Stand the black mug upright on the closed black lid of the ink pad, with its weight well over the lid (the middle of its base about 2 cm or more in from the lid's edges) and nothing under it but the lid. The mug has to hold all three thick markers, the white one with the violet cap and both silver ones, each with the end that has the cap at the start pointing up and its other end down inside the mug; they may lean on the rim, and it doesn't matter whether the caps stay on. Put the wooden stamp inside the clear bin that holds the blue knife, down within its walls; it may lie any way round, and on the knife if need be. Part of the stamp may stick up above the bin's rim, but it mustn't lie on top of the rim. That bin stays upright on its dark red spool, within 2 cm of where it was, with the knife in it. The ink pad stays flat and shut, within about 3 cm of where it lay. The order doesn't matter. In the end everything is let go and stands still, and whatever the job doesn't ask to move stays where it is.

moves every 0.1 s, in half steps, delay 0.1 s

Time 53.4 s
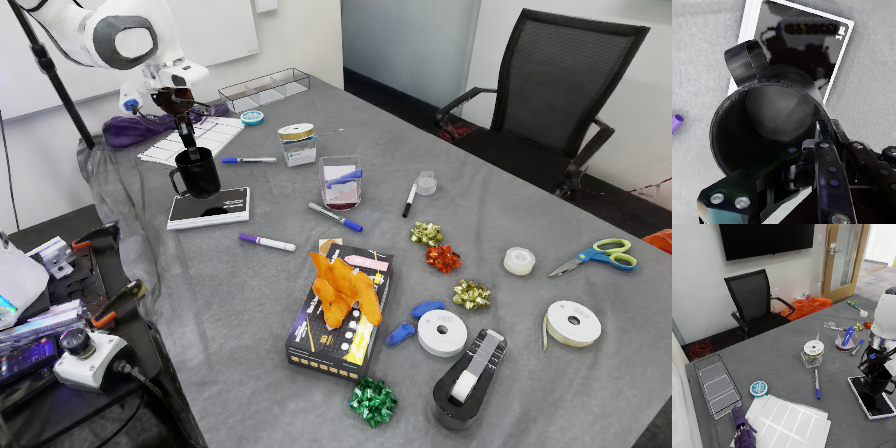C543 R407622445502600495463506593005e355477379

R506544508
R504548508
R504546508
R506538506
R506528504
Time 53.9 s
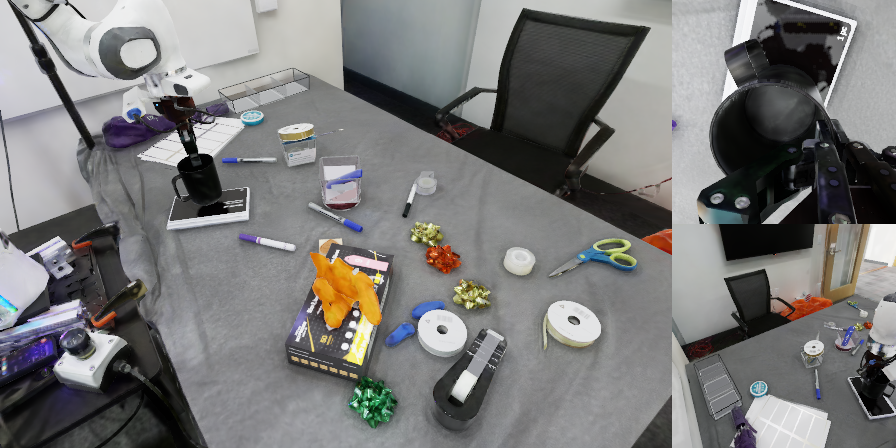C543 R407627445502600495463506593005e358479381

R508520504
R508516504
R508512504500502500520
R508510502500502500520
R506508502500500500520
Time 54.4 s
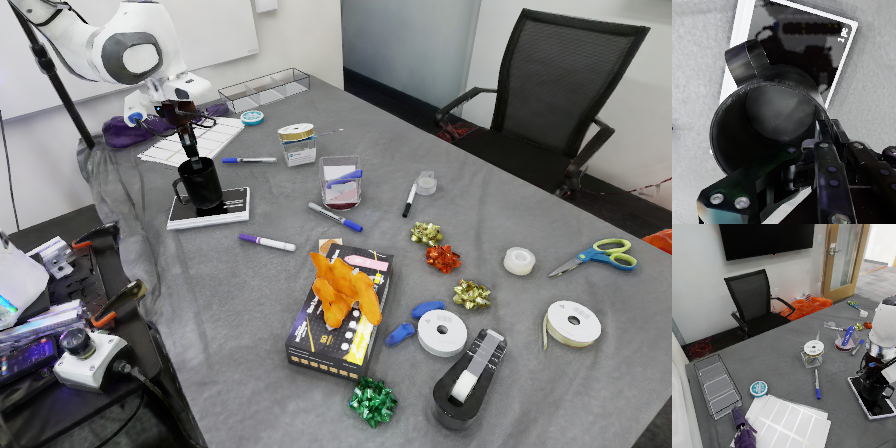C543 R407629445502600495463505593015e359479382

R504508500500500502510
R504496500
R504484500
R504456498
R502434496
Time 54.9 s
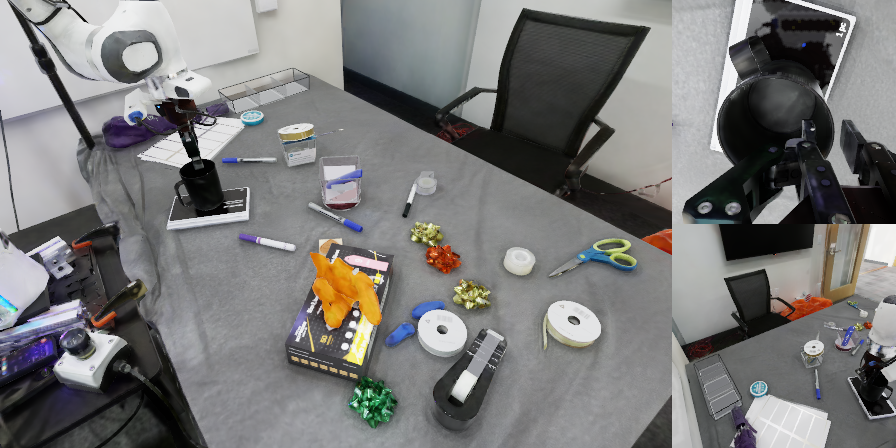C543 R408627446503600496463505593025e358479381

R521426468498506504518
R539428443498512504518
R568460405500534506516
R587492378502552508505
R593534362504564508500
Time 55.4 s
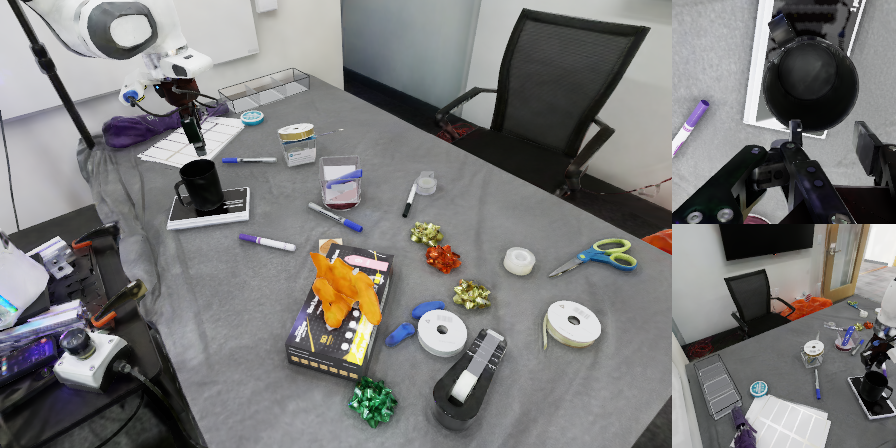C543 R416615439505600496474505596044e352476374

R593564362506572508500
R585594378508574508500
R578616392508576506500
R566628415506562506500
R554630431504548506500
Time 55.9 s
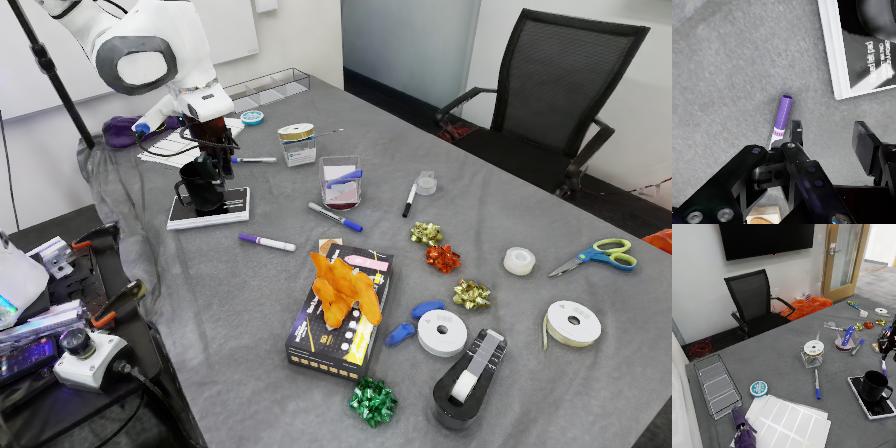C543 R434623413503600499518501598043e359477371

R537612459502530506500
R526590479502518506500
R518562496500510504500
R514540502500504504500
R510526504
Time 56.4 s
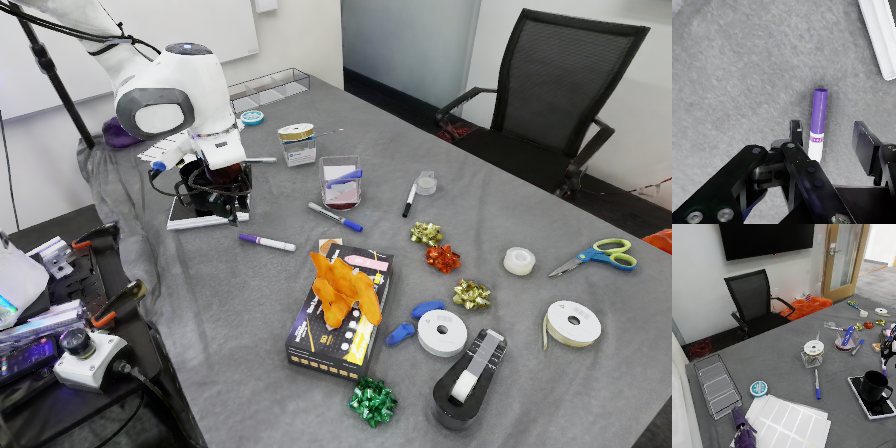C543 R439638405501600500533500594043e372483375

R508520504
R506520502
R504522502
R502520500
R502518500
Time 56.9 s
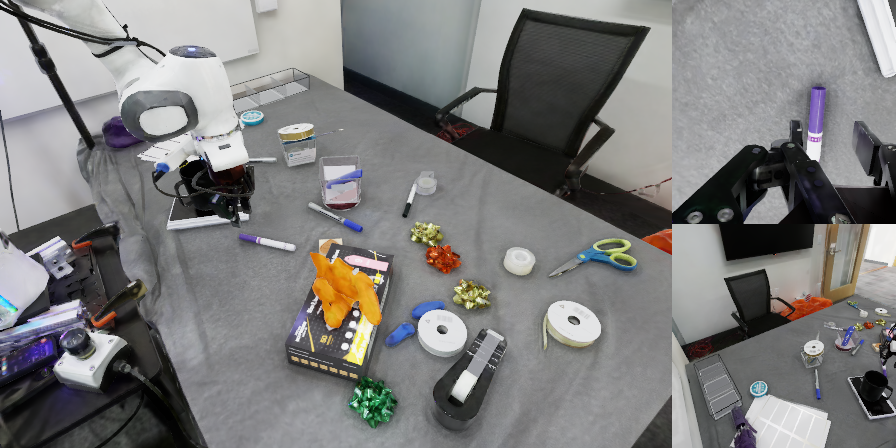C543 R440639405500600500534500594043e374484376

R502510500
R502504500
hold
R500496500
R498494500
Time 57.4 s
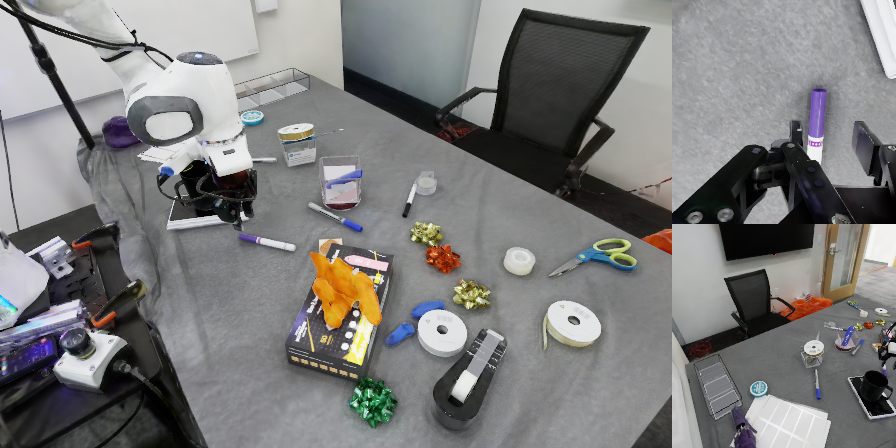C543 R440641405500600500534501594043e376485377

R498496500
R498496500
R498496498
R498496498
R498496498
R498496498
R498496500
R498496500
R496496498
R496498498
R496498498
R496500498
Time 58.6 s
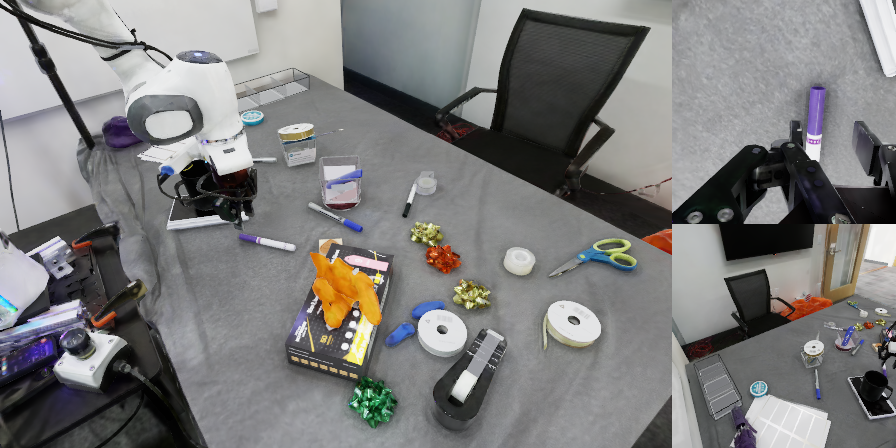C543 R441641405500600500534500594043e376485377

R496500498
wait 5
R504510500
R506522500
R508548500500498500500
R512574500
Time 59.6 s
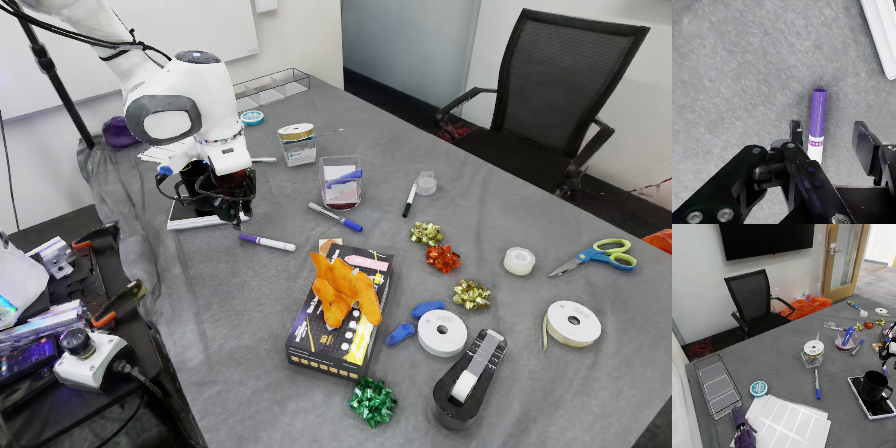C543 R440641405500600500534501594043e377486377

R512580502
R514578502
R518560504
R520544506
R518530506
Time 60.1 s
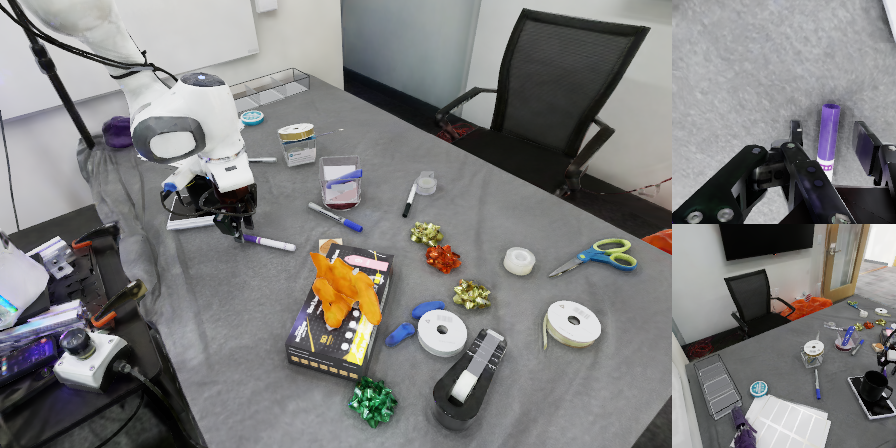C543 R439650404499600499533501594043e382490380

R516522506
R514520504
R514520504
R514520504
R512520504
R512520504502498498460
R512518504502498498460
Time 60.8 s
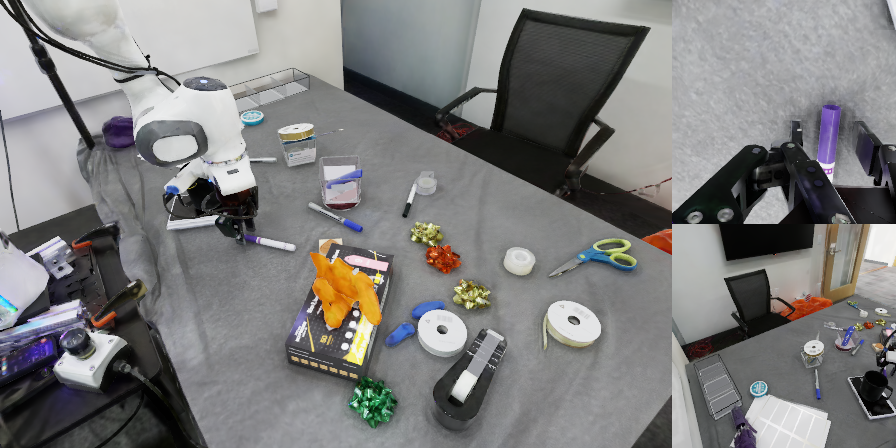C543 R439651405499600499533501594042e384491380

R510518502502500500460
R506512504502500500470
R504506504500500500480
R502502504500500500486
R500490504500500500486
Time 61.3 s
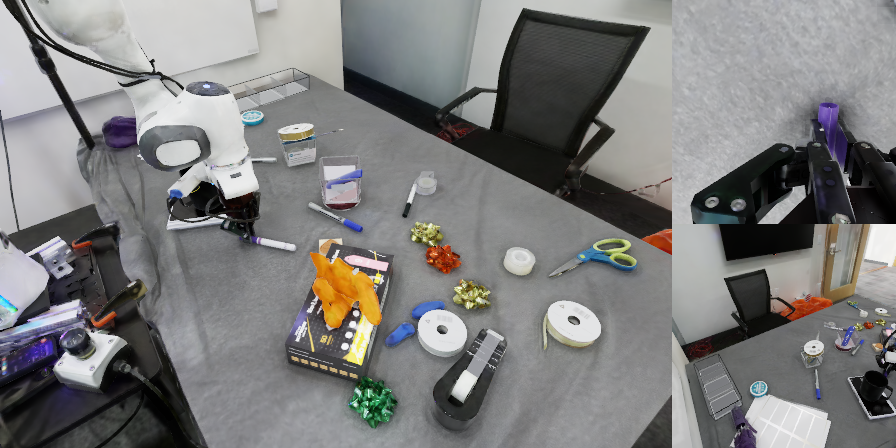C543 R441653405500600500533500595014e385492380

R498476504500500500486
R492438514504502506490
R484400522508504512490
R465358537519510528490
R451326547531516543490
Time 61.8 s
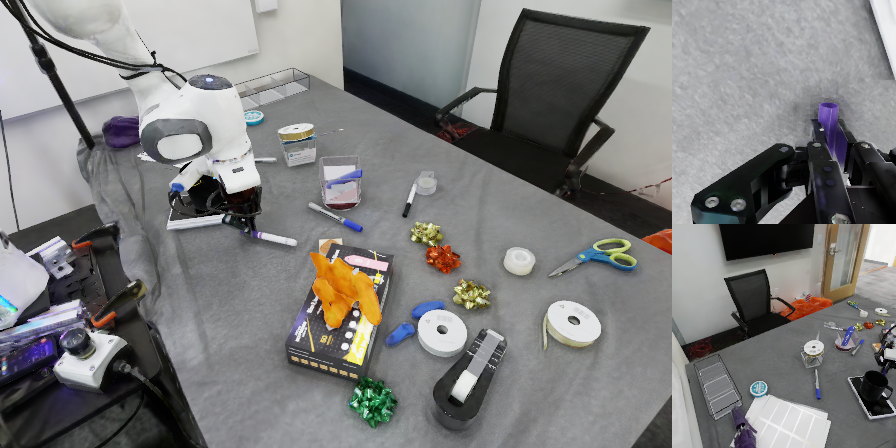C543 R441647409495600504535498594014e382489377

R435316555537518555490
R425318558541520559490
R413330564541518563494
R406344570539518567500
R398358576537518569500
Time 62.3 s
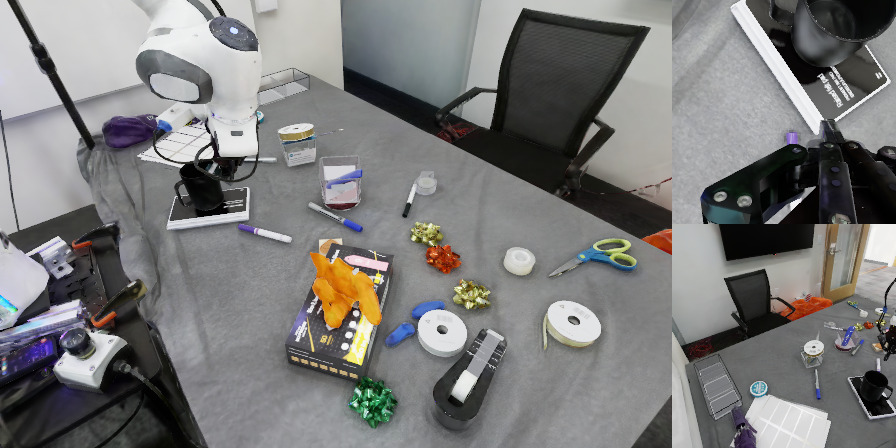C543 R431620420466590529549490587000e371481369

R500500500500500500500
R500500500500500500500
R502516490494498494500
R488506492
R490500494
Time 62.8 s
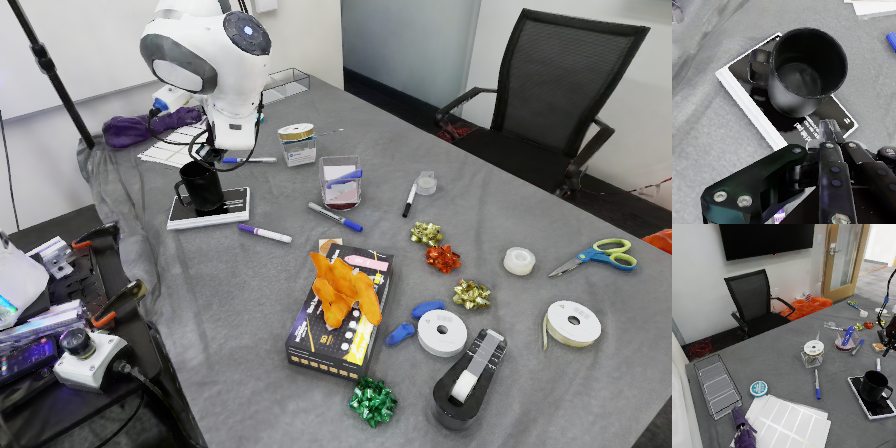C543 R428612425457581540554488583000e370480368

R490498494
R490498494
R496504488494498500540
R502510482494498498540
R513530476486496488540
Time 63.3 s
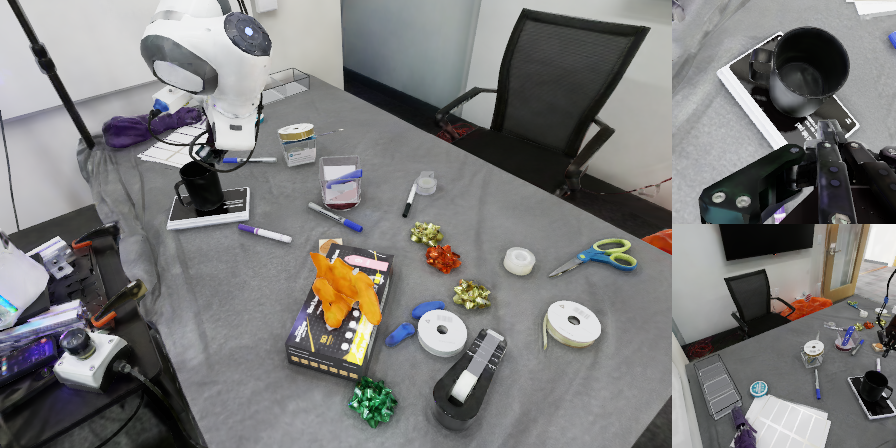C543 R428612425457582539553488584008e370481368

R519548468480494478531
R521570462469490465521
R519584460461488457511
R517592460455486451500
R515592460455486449500
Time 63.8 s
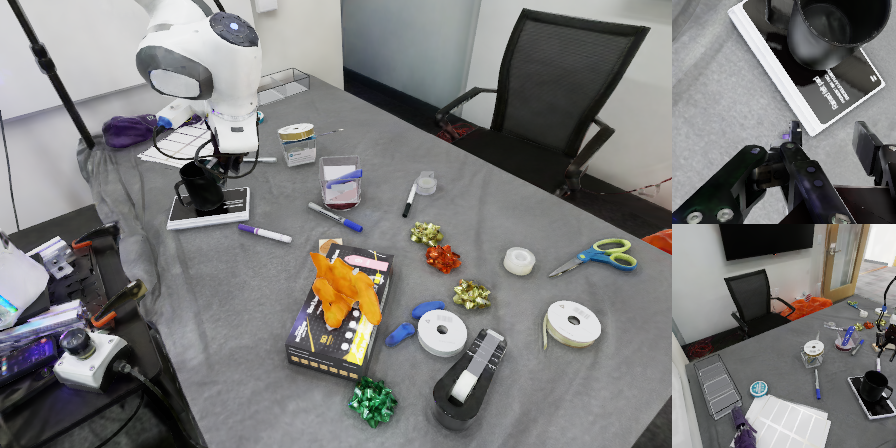C543 R433623419473593524546491588044e370481370

R513586462459488455500
R513578464465492461500
R511562470477496473500
R508550478486500484500
R506532484492502492500
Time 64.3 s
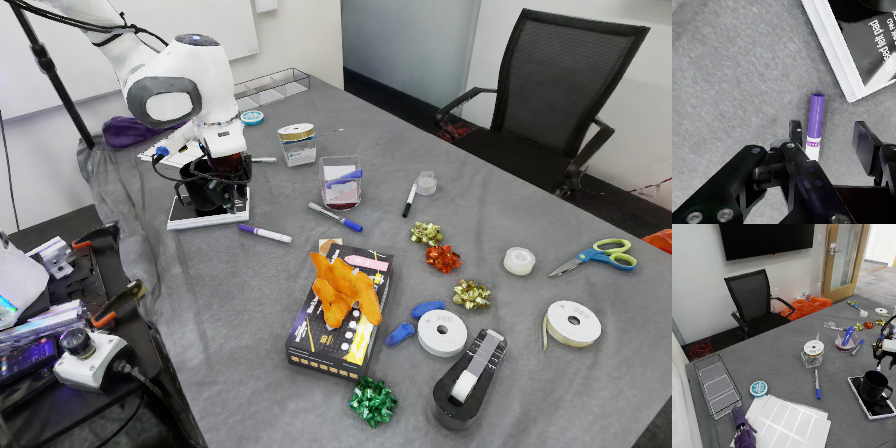C543 R436637414497600500536501593044e373483376

R504518488496502496500
R504508490
R502502492
R502500492
R500500492
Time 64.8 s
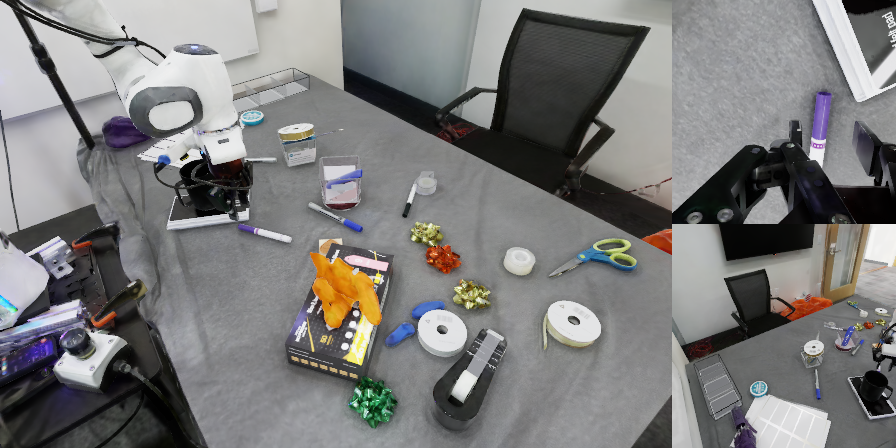C543 R437640413499600499536501593044e375485377

R500500494
hold
hold
hold
hold
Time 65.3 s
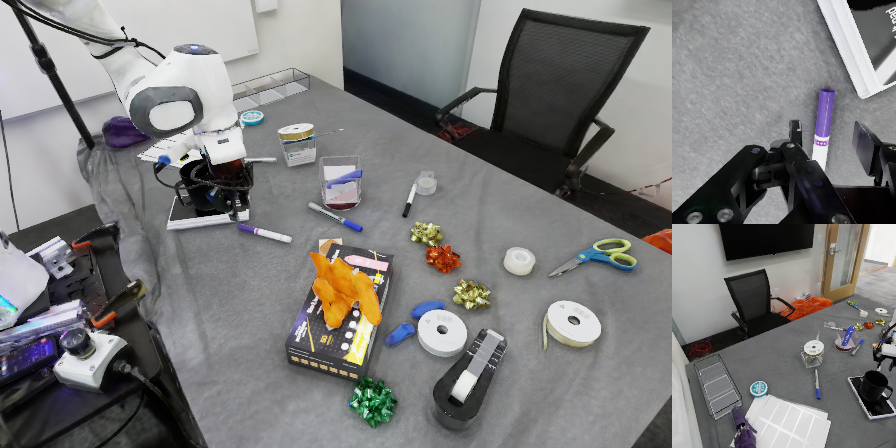C543 R437640412500600498537502593044e375485378

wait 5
R506510504
R514522508502502500500
R516548508
R516572508
R516574506
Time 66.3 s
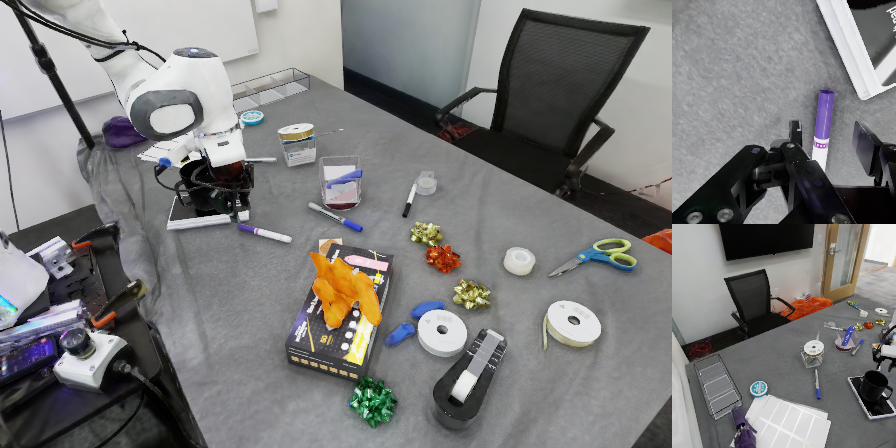C543 R437642412501600499537501593044e377486378

R514570506
R514550506
R514534508
R512520508
R512512508
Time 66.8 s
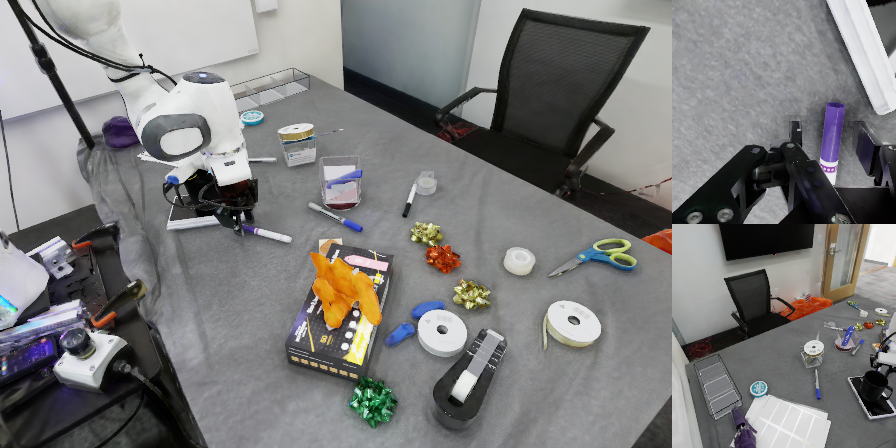C543 R437652412500600499538501593044e384492382

R510510506
R510510504
R508510504
R508508504
R508508504500500502460
R508508504500500500460
R506508504500500500460
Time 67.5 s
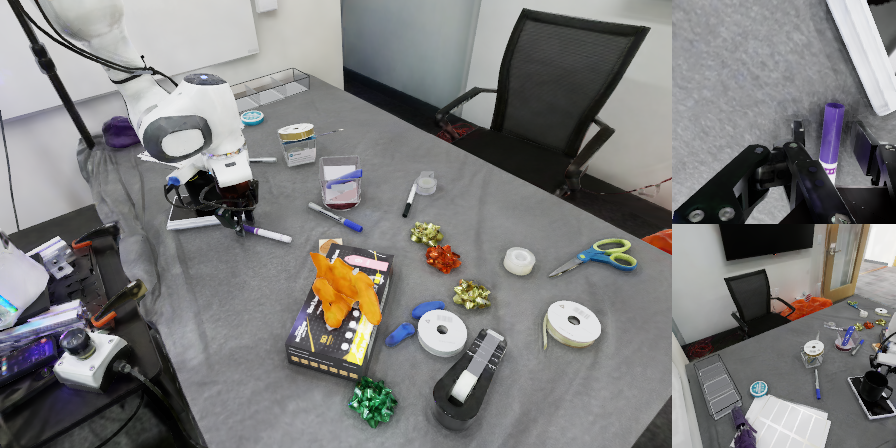C543 R438652412500600499538501593035e384492382

R506508504500500502470
R504504502500500502480
R502502502500500502487
R500490498500500502486
R498478494500500502486
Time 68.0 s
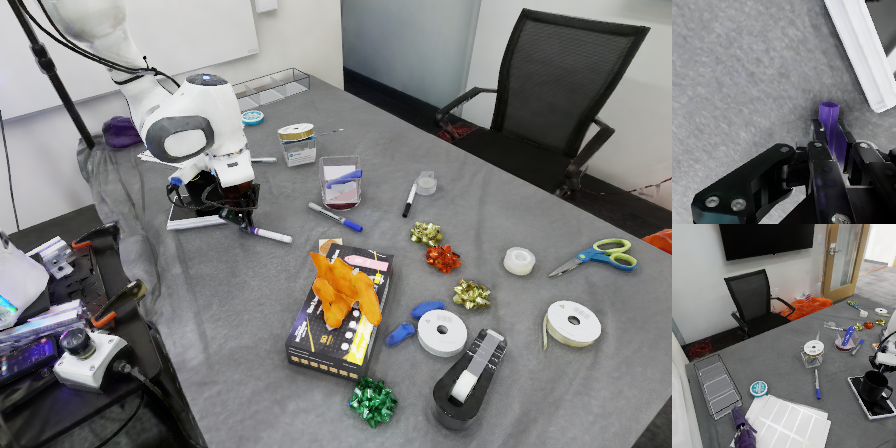C543 R439653413500600499538501593013e384492382

R492438498502500506490
R486400500504500510490
R470354509511502528490
R454322515521502544490
R439310525529500559490
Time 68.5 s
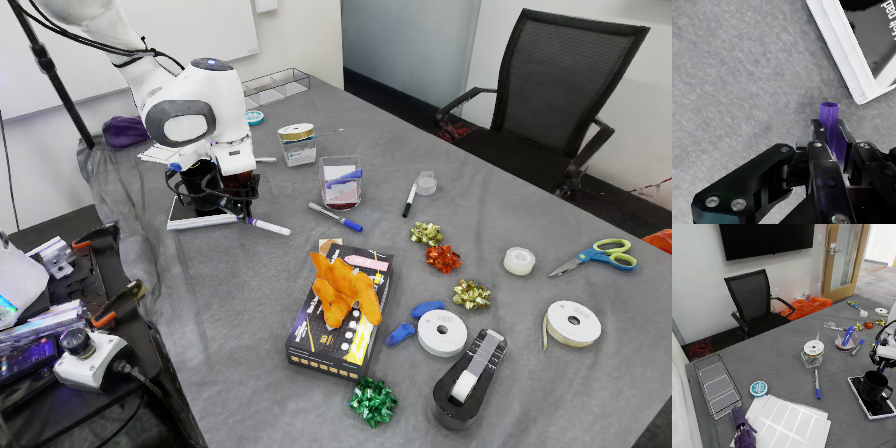C543 R437641415489599502540502591013e379488377

R431314533535500565490
R419330544537498567490
R413344556539500569490
R405360568538500571490
R400368576540500573490
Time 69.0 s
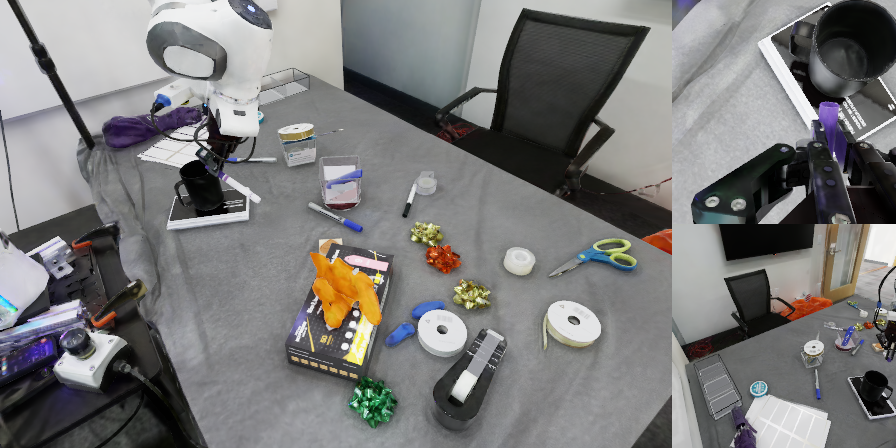C543 R426613421454587518542503591013e370481370

R396380582540500573490
R394392590540500573490
R396420590535500561490
R398442590529502549490
R422472570521500530490
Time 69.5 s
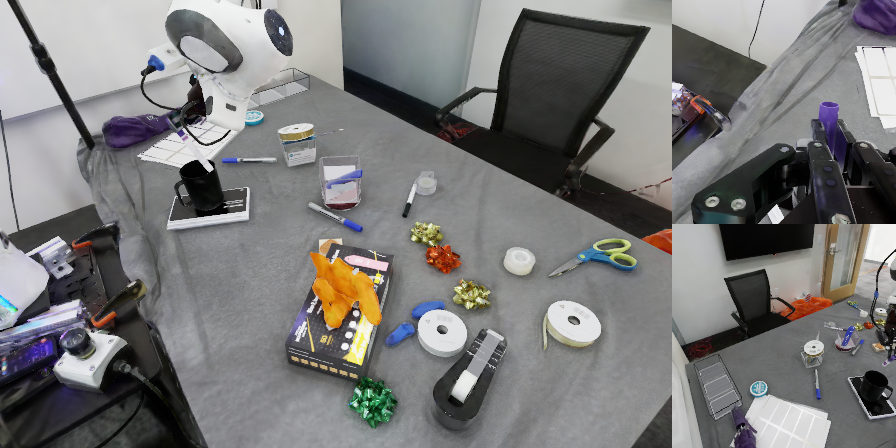C543 R406595434423555533542504591013e374483370

R443490551516500518490
R465494529510502510490
R478490518510502506490
R486488512508502502490
R488484510508502502490
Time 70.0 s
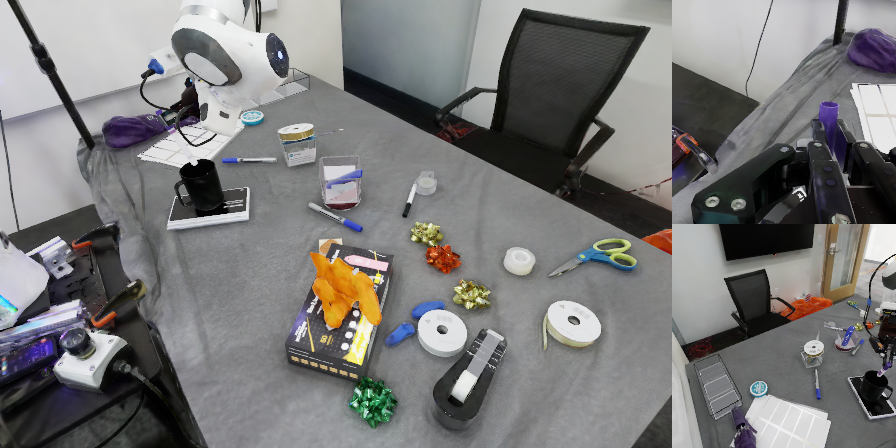C543 R399595441418545535541504591013e378485372

R488484510508502500490
R488484510508502500490
R488486506506502500490
R490488502
R492488498
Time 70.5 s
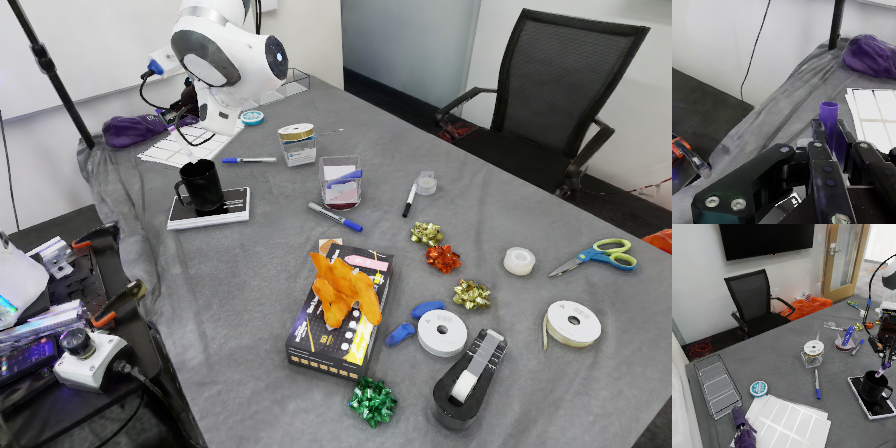C543 R399594443418544537542502591013e377485372

R494490496
R496492496
R498496498
hold
hold
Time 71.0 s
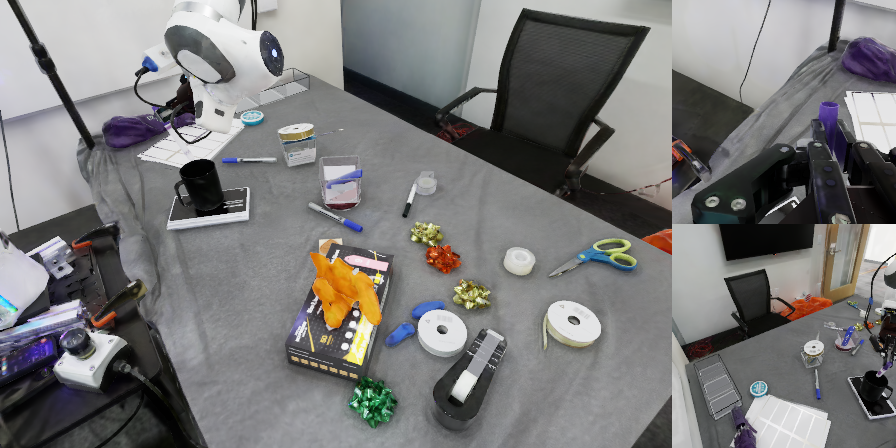C543 R397593443418544537542501591013e376484371

hold
R504502500
R504502500
R504502500
R504502500
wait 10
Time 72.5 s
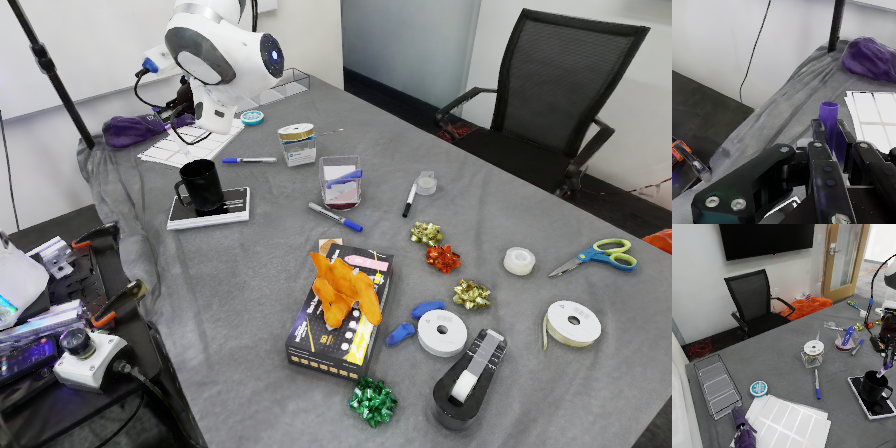C543 R398593442418544537542501591013e376484371

hold
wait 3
R502516500
R506530498
R514568496
R524604493
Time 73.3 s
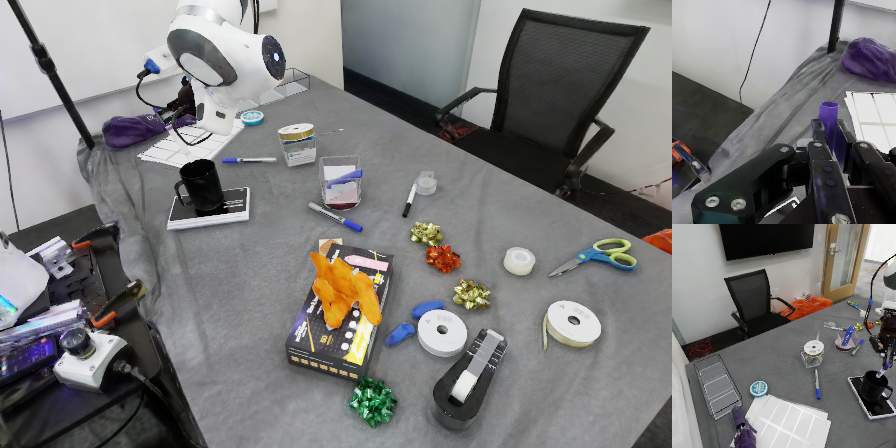C543 R398594443418543537542501591013e378485372

R528620489
R528620487
R524598489
R522576490
R516550492498496494490
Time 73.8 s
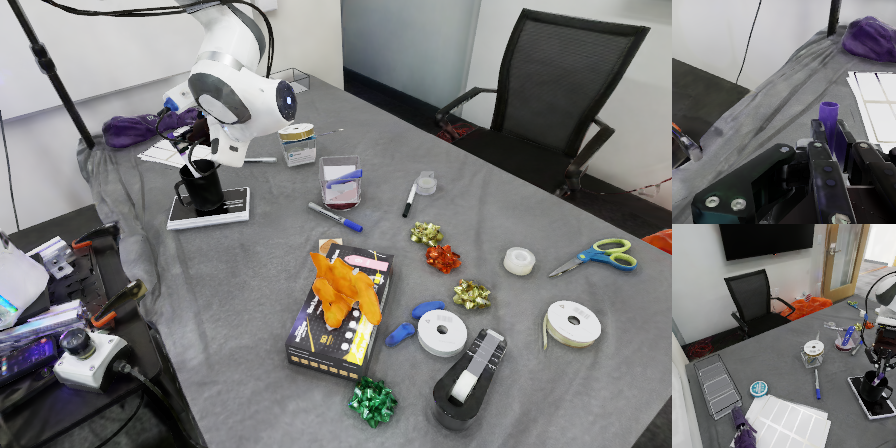C543 R400610442417541539543502590013e388493373

R512532490498496492490
R508520490498496492516
R506514488498496492516
R514508482498496492515
R523502476496496492507
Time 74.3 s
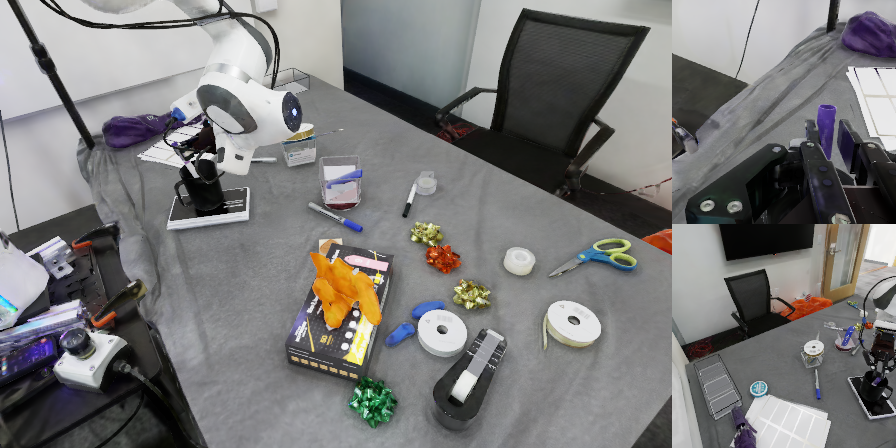C543 R402613442417540539543501590025e391496373

R555496461494498490500
R581490446490500492500
R614504428472508485500
R638522417452516479500
R644542413435526471540
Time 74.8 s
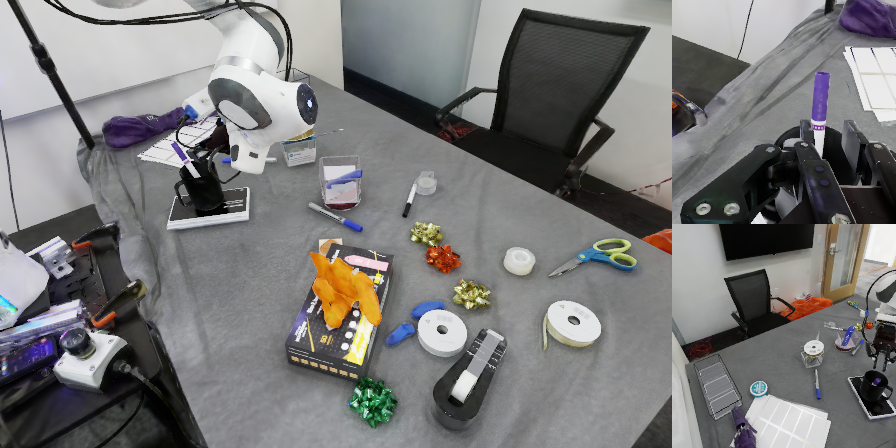C543 R414613435421548538545504589028e392496372

R646554417425534464540
R642562423421542458540
R638562425421546454532
R638556425425552450522
R638550421429556448513
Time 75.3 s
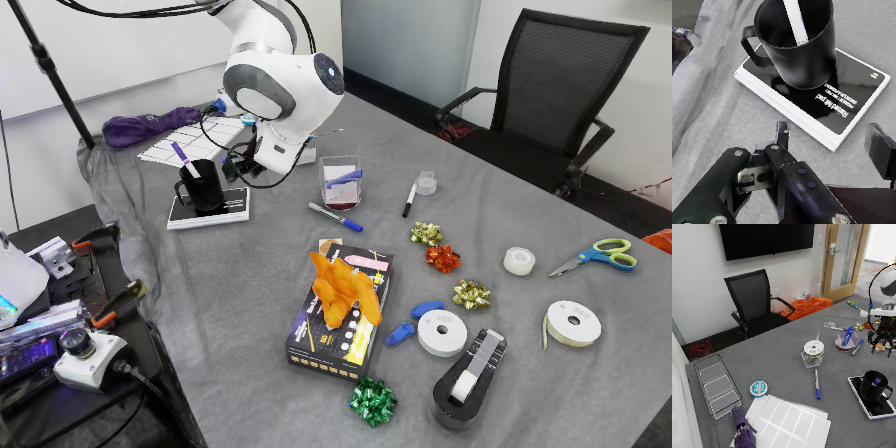C543 R442623419442576528568528567066e392496373

R638544417437560445500
R634542415441564443500
R630540411449564443500
R630538413453564443500
R620536421465550453500
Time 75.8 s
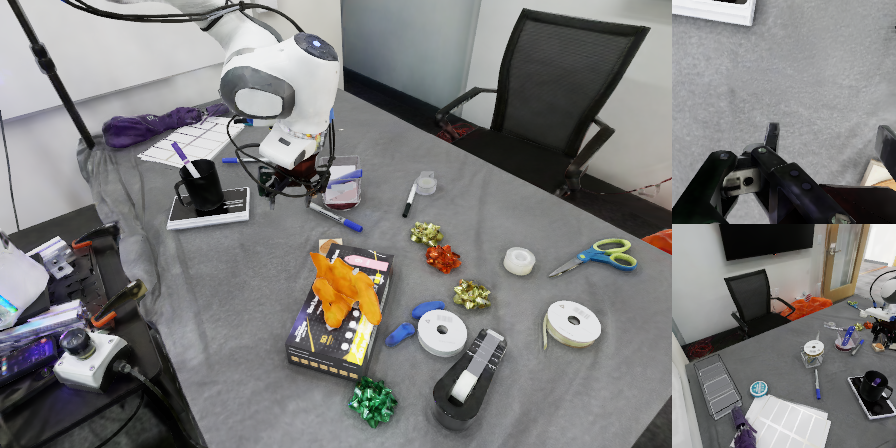C543 R469633404478597510595519524074e391496377

R614538428475536461500
R587534446485520476500
R571528462490510484500
R548516479492504488500
R534506493494502490500
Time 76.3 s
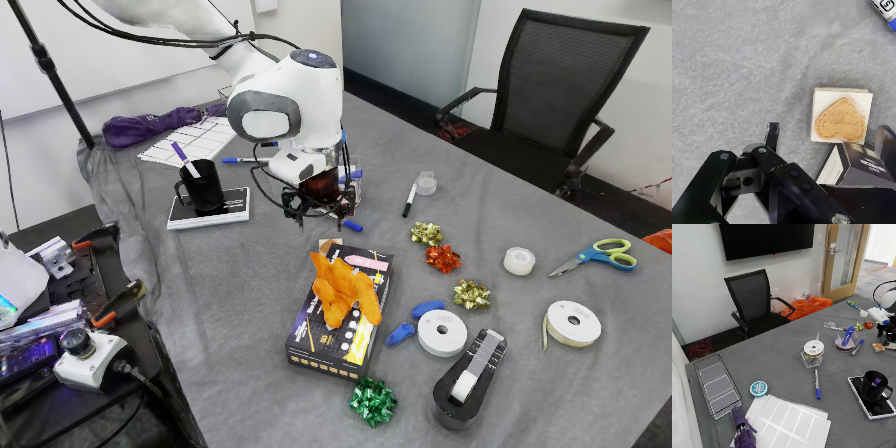C543 R484639393495600501600504503074e394500380

R524500499496500492500
R518496500496500492500
R516494498496498494500
R514494498496498494500
R510496498496498494500
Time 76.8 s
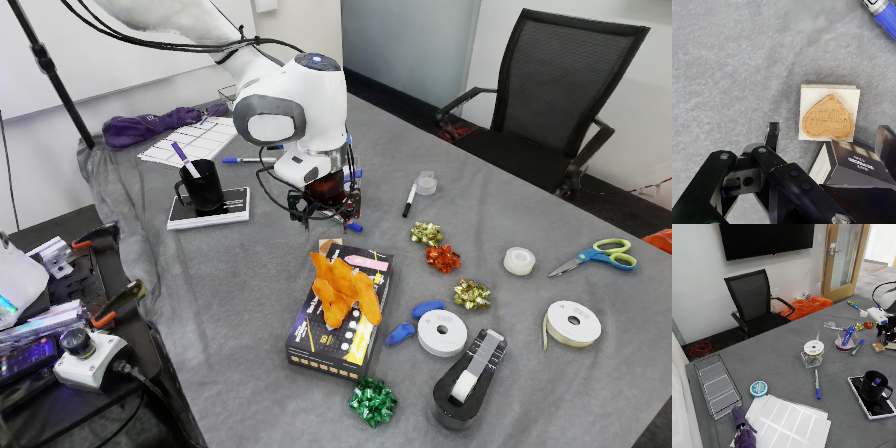C543 R487640392497600500600503502074e396502380

R506498500
hold
hold
R496502498
R496502496
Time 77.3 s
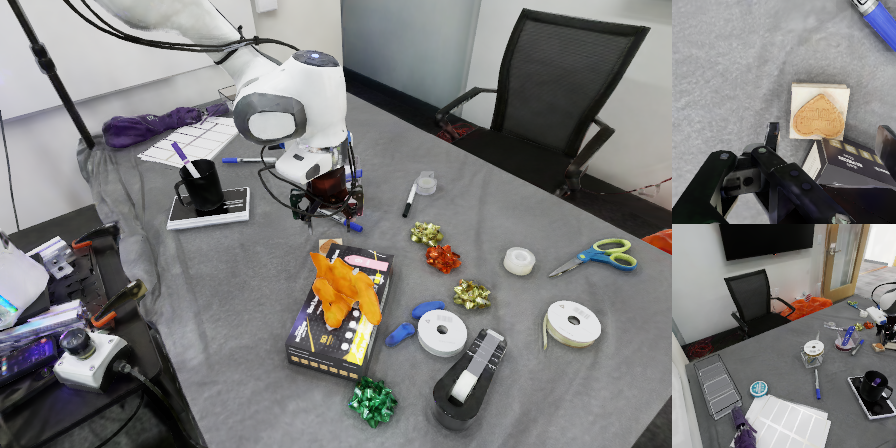C543 R488640393500600499600500503074e395502381

R496500496
R496500498
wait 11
R500506502
R502514502
R504538502502502500500
R508562500
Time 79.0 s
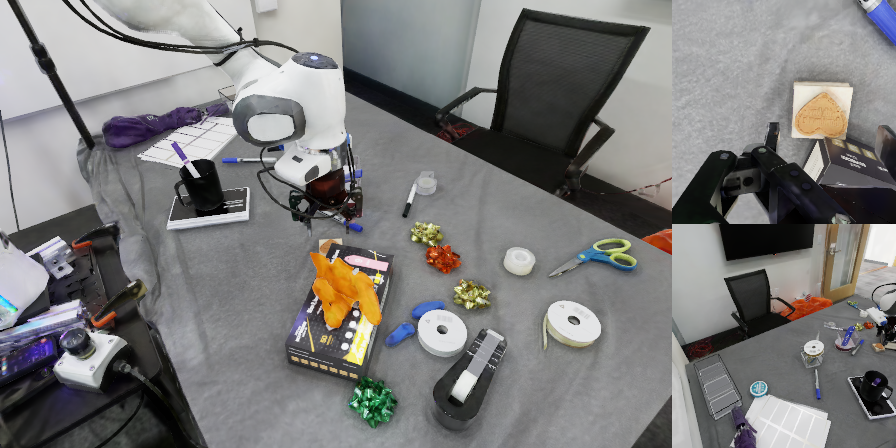C543 R488641392500600498600500502074e396503381

R508572498
R510576498
R512564500
R516552504
R518536506
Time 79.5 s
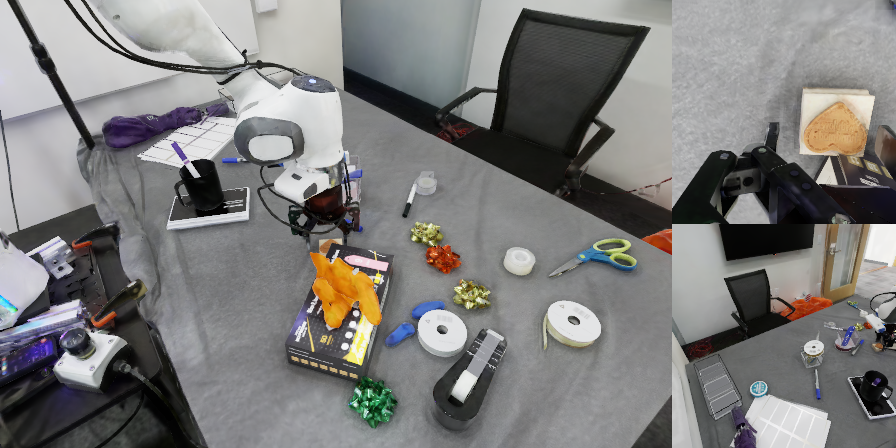C543 R486650391500600497600500503074e399506382

R518526506
R516520506
R516516506
R514514504504502500460
R514514504504502500460
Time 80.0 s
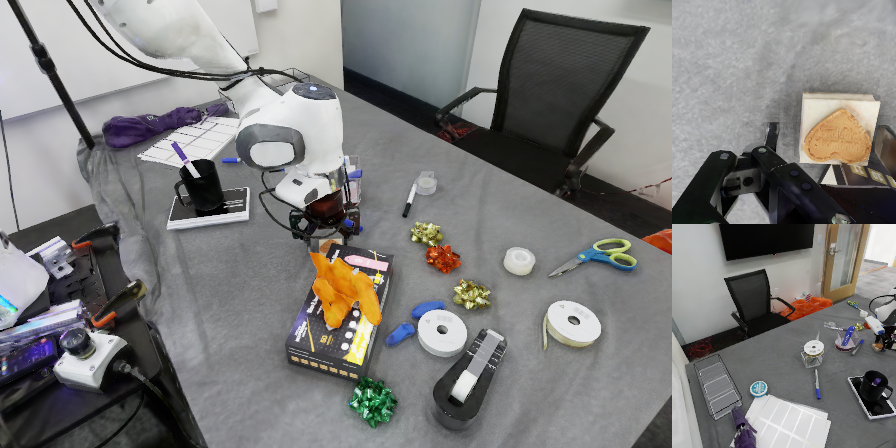C543 R486652391500600497600500503071e400508383

R512512504504502500460
R510510504504502502460
R508498506504500502460
R506486512502500502460
R505448524500492500460
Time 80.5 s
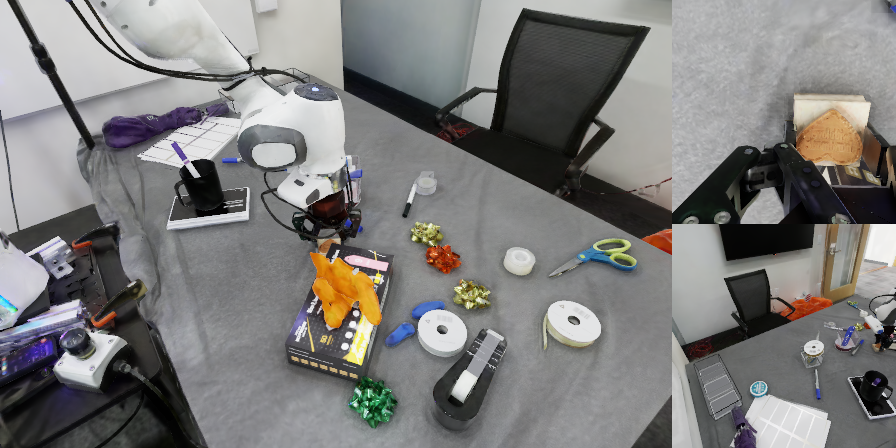C543 R488652392500600498600500501051e400508383

R505414536498486500490
R501372558490464496490
R494338574480444492490
R490330596472430491490
R484338612468424491490
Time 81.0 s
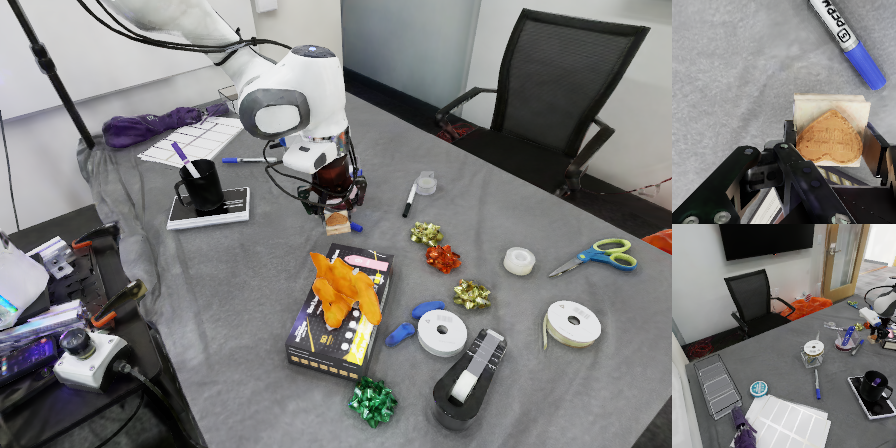C543 R492637402507600495598494518051e395503385

R483372628464420493490
R491404638460420493490
R501458626462434495490
R512500612466448497490
R520528570474468499490
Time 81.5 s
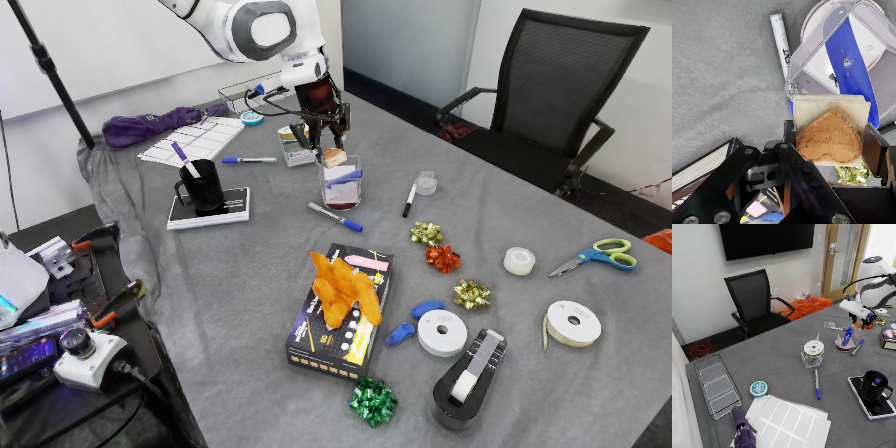C543 R490616431519597484579495562051e384497392

R527542537482482502490
R528534507486490502490
R522516490488494502490
R516502488490496502490
R512492486492496500490
